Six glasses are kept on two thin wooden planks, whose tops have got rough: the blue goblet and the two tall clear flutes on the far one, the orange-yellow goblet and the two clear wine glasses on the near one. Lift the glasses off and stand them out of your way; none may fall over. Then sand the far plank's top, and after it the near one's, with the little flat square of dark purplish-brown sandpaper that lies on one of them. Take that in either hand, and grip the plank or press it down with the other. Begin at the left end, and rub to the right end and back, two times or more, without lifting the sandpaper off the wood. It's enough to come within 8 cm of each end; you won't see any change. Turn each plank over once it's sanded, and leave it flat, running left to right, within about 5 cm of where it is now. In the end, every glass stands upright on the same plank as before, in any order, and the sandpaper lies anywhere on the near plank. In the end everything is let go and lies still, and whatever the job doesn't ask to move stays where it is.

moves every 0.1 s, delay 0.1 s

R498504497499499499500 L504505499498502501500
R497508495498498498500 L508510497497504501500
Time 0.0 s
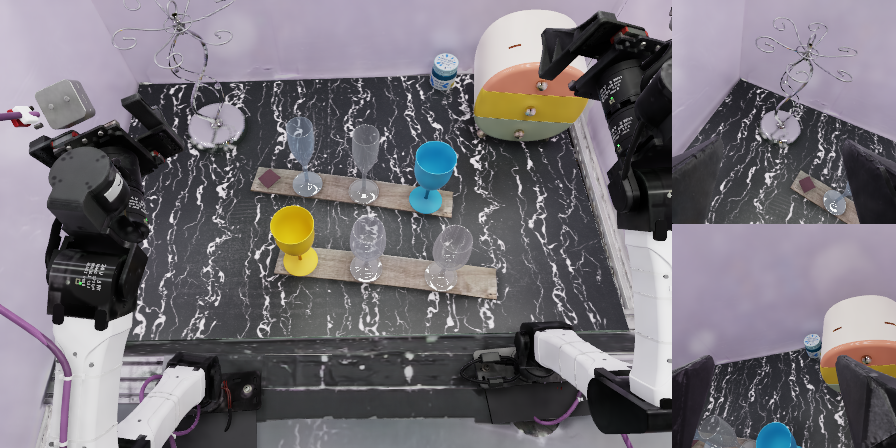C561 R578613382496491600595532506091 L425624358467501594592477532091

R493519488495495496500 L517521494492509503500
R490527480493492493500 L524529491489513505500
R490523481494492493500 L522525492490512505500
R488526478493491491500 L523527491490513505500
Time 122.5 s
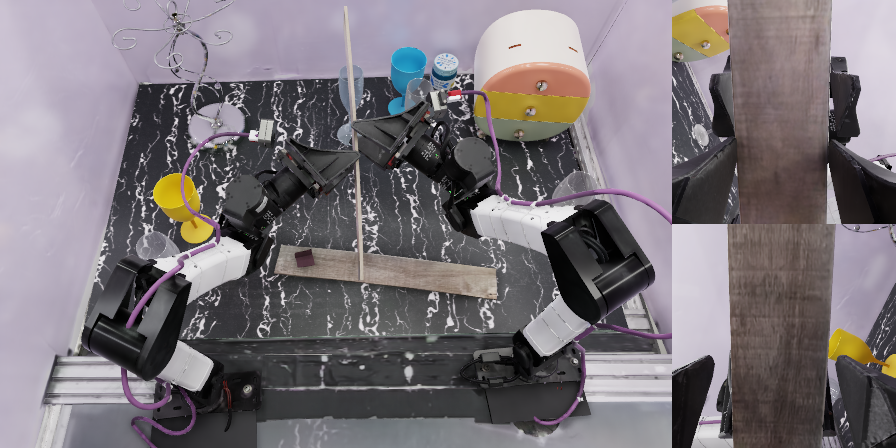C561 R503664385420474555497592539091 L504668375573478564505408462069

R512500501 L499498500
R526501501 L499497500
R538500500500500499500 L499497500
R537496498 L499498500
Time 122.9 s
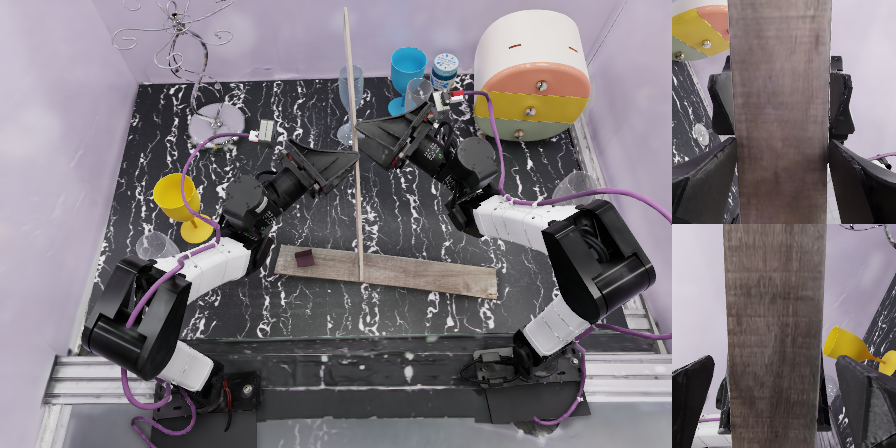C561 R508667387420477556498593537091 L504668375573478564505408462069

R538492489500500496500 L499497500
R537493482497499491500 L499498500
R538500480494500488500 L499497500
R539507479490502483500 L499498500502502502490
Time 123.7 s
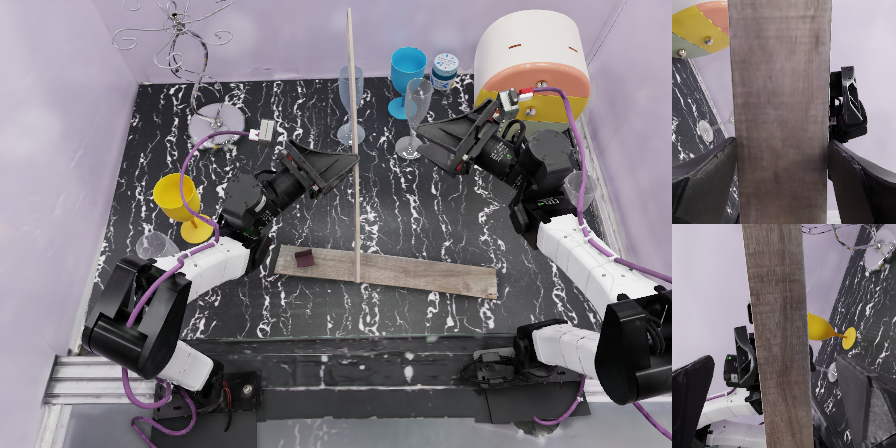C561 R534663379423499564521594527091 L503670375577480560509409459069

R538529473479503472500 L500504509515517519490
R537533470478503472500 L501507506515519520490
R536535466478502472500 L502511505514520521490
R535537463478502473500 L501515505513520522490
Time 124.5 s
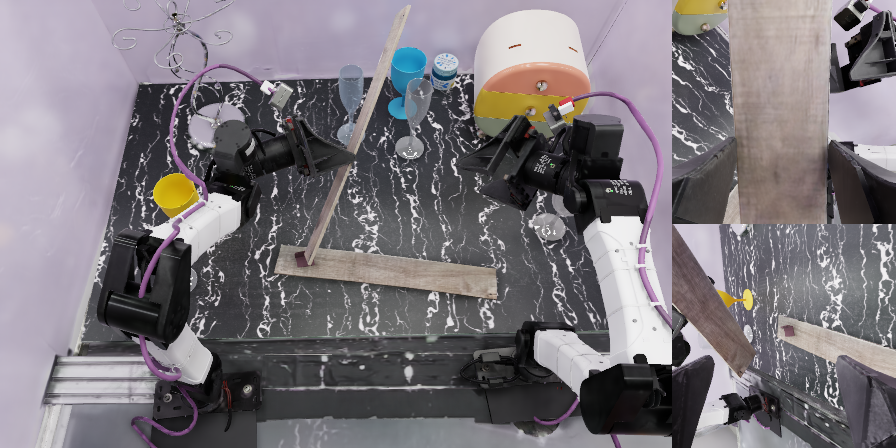C561 R556677366443554562564576493091 L502673382595497532522432430069

R533535461482503472500 L496527506510519522490
R534535462483504472500 L495530505509519522490
R534534462483504472500 L494533504509519522490
R533534462484504472500 L493536503508519522490
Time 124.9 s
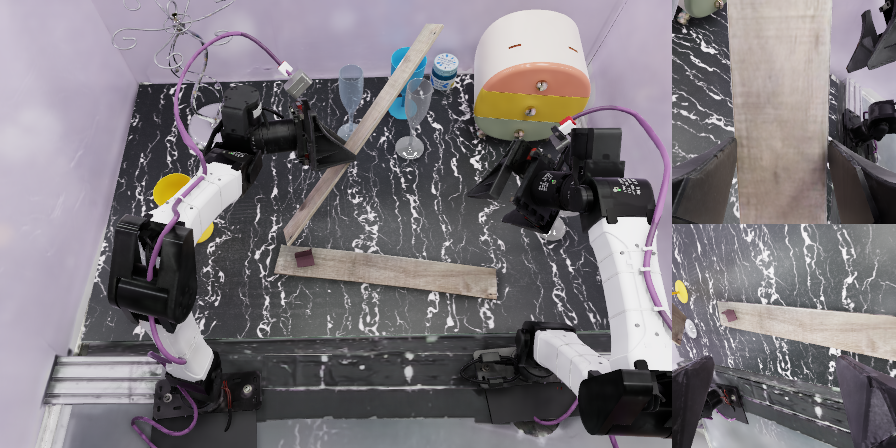C561 R565687358461575554580556479091 L503678388597514519524449417069

R532535462483504472500 L492538500507519522490
R530538461483504472500 L492538496506520521490
R531542460481505472500 L492538494506520521490
R532543460480505472500 L493539492505519521490
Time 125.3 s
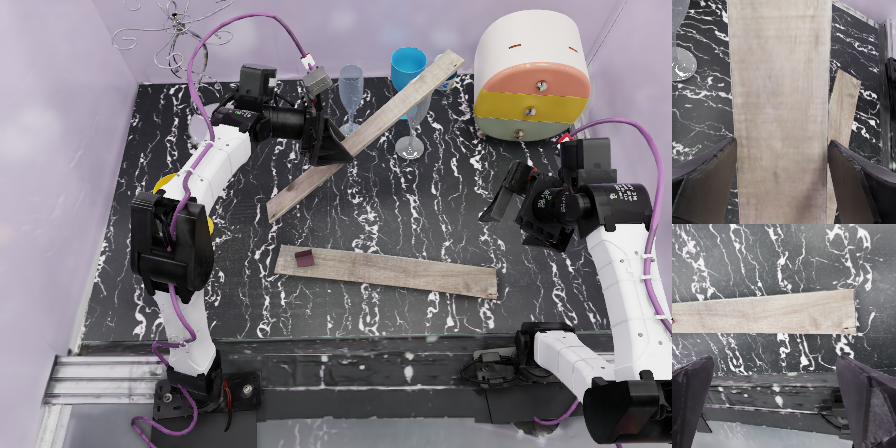C561 R572696350483587545590533470091 L502688394594532509520467408069

R534539461481506472500 L493539492505519521490
R530531467484506476500 L494541491505519521490
R526524471487506480500 L496541490505519521490
R519514479491505487500 L497542489505519520490
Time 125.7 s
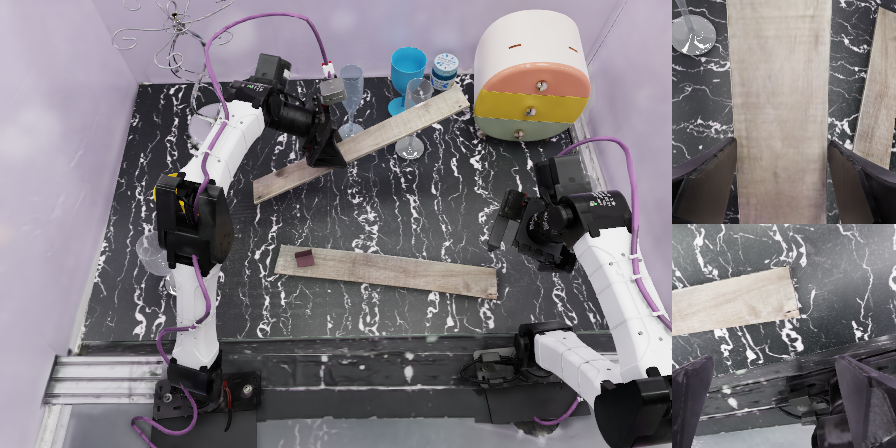C561 R579706342504594533593509465091 L500700399586551501512482402069

R513508484494504491500 L497542490505519520490
R509504487495502494500 L496542493506518520490
R507503487495501495500 L496542495506518520490
R506504487495501496500 L495543494505517519490
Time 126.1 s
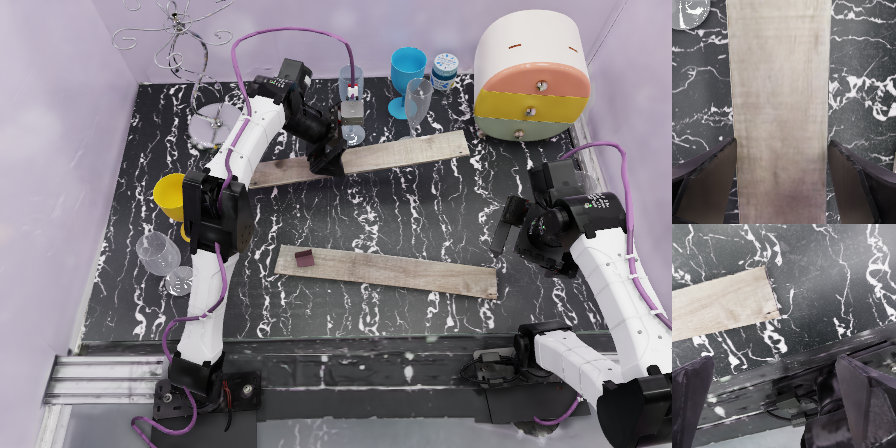C561 R581707341509594532593504462091 L500714402574568496498495400069

R505504487495501497500 L496542493504515517490
R504503488496501497500 L495533490501512514490
R503502491497500498500 L495528487499508509490
R502501495 L497523486496505505490
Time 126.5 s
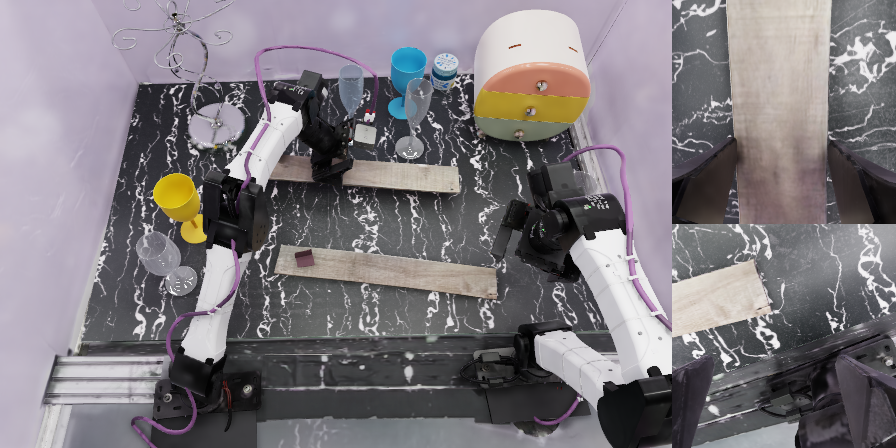C561 R582708339512595529592500462091 L500726404561579494487503401069

R501501498 L498520486495503502490
L500513487496502500490
L502508489496501498490
L502505488496501498490
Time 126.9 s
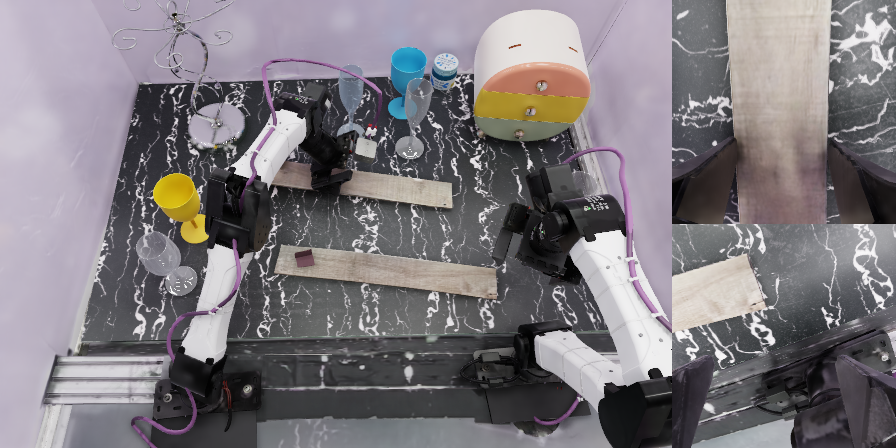C561 R583708338512595528592499462091 L499735404559581492485502401069

L502497487496501498490
L502496486495501498490
L502498486495501499490
L502498486495501499490
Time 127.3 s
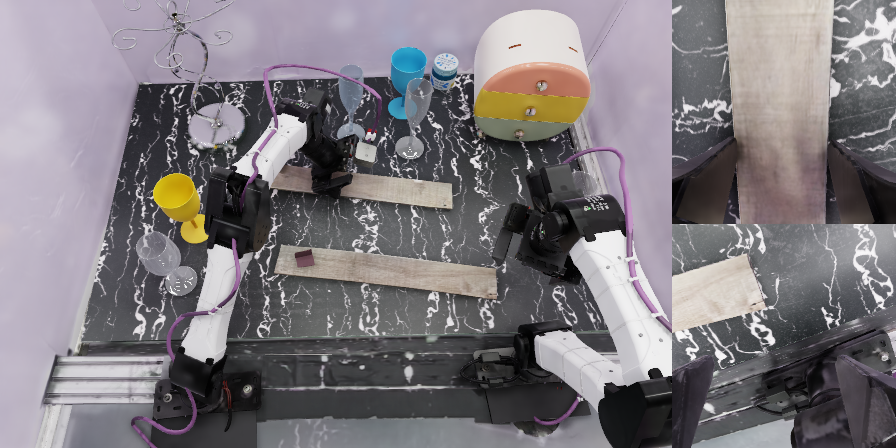C561 R583708338512595528592499462091 L499737404559580493485503401069

L501501486495501499490
L501503486494501499490
L502503486494501499490
L502503486494501499490
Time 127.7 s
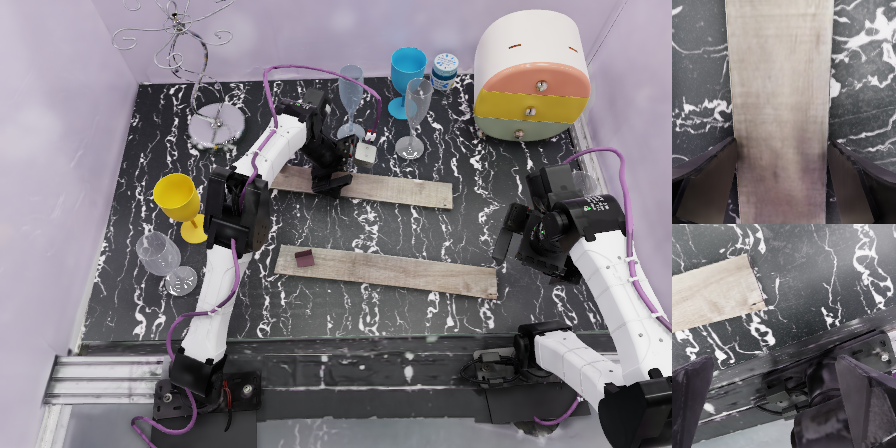C561 R583708338512595528592499462091 L499737404559580494485503401069

L502503486494501499490
L502503486494501499490
L501503486494501499490
L501503486494501499490
L502503486494501499490
L502503486494501499490
L502503486494501499490
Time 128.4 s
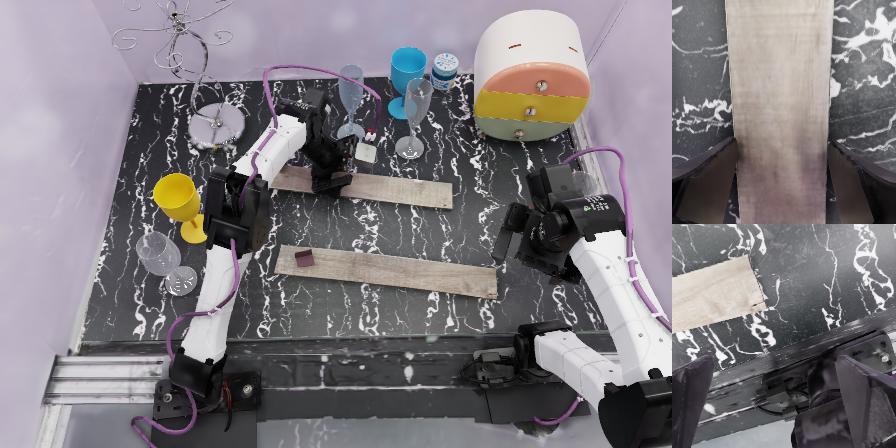C561 R583708338512595528592500462091 L499736404559580494485503401069

L502503486494501499523
L502503486494501499523
L501503486494501499521
L499505480491501500500
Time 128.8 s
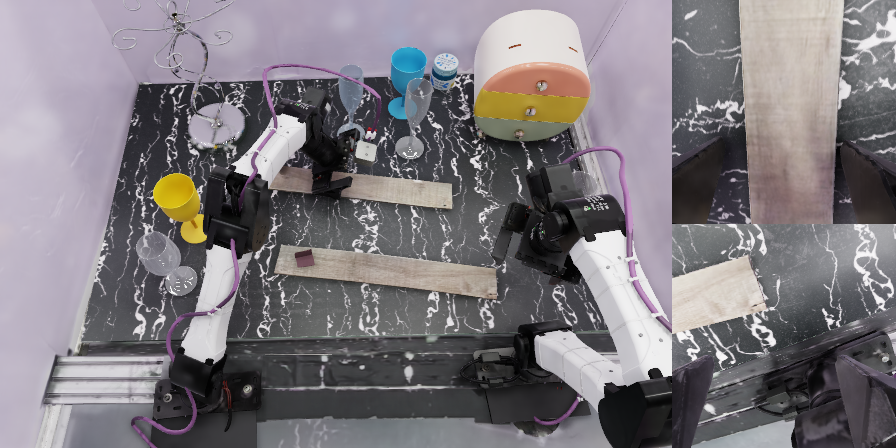C561 R583708338512595528592500462091 L499736406560580496485507401089

L499505478490501501500
L499505479490501501500
L499505479490501501500
R499501501499503501500 L499500479490501501500
R498502501498506502500 L499494480491501500500
R497505502497512504500 L500478482492501500500
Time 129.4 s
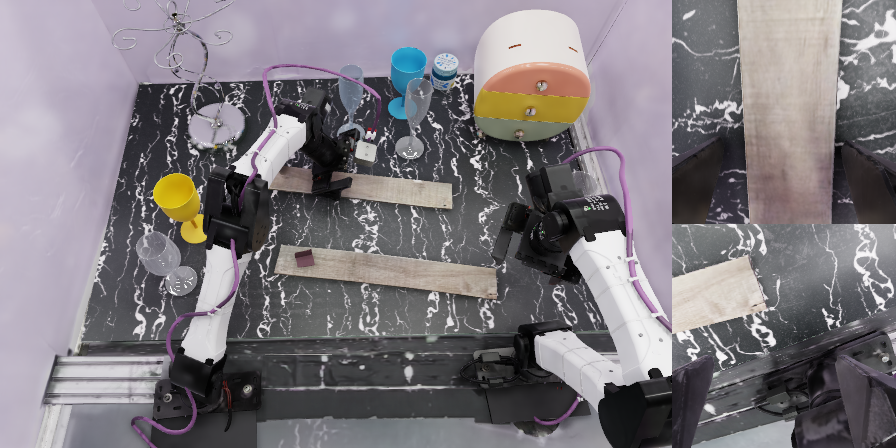C561 R583708338512595528592499461091 L499736404560580494485504401090

R495507503497517506500 L501463488494501499500
R495506503498517506500 L502459492496501498500
R495506503498520507500 L500453490499495496500
R494507503497522508500 L495460480498489496500
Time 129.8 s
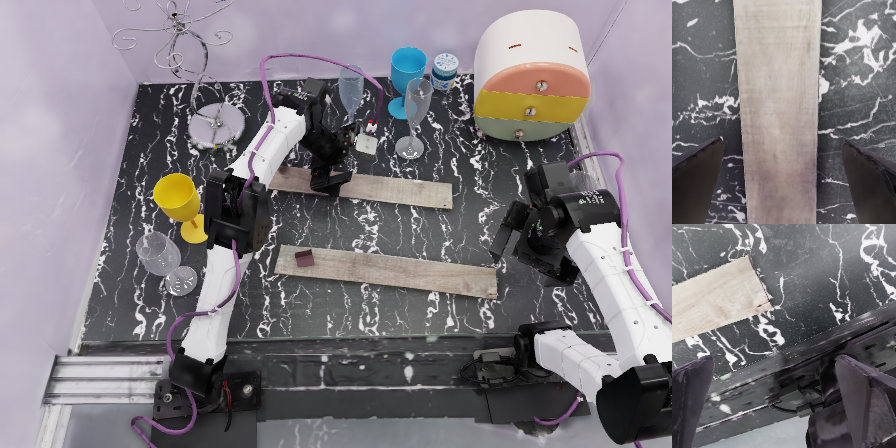C561 R582710339512597523587501450091 L499727404560580494485504401090

R495506503497520507500 L494468478497488497500
R495507503497522507500 L497456489506482493500
R494507503497524508500 L499453499513478491500
R493508503496527509500 L496466493512474491500
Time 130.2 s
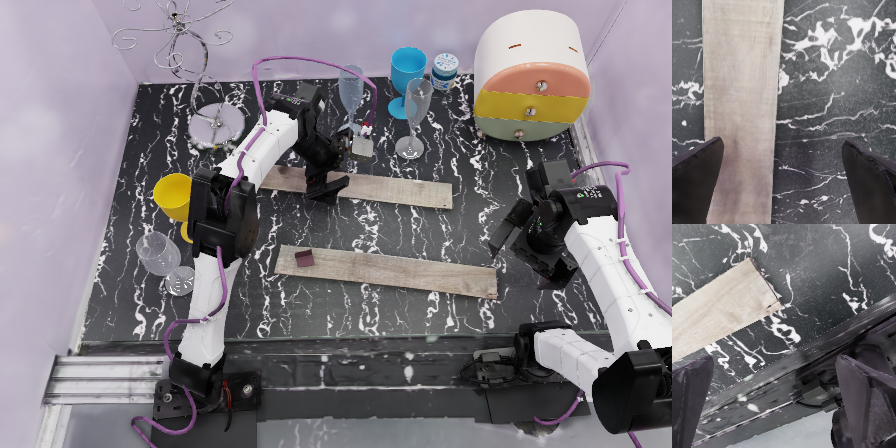C561 R580712340510598518576504435091 L495724393561579496497497400090

R493509504495529510500 L496471498513471491500
R492509504495529510500 L498474505515470490500
R492509504495530510500 L499477507515469490500
R492509503495530510500 L498477508515468490500
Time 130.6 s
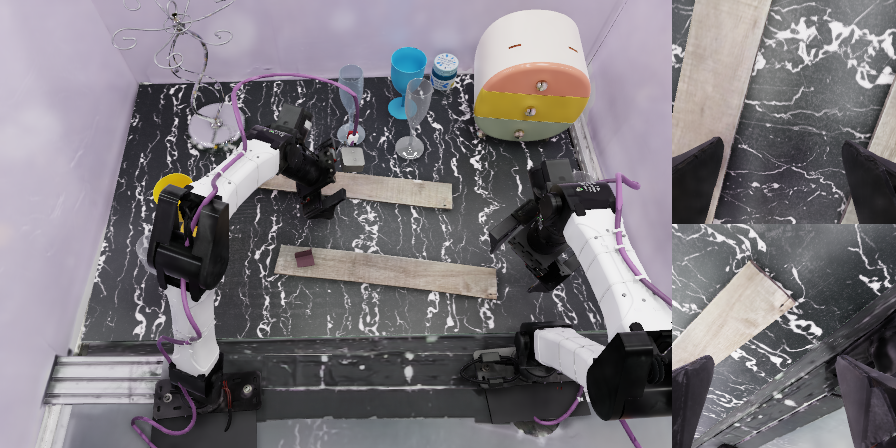C561 R579715341506599512557506418091 L492722384562577516521502402090

R492509503495530510500 L498475509515468490500
R492509503495530510500 L498473509515468490500
R491509503495530510500 L497472509515468490500
R491509504495530510500 L495473508515467490500
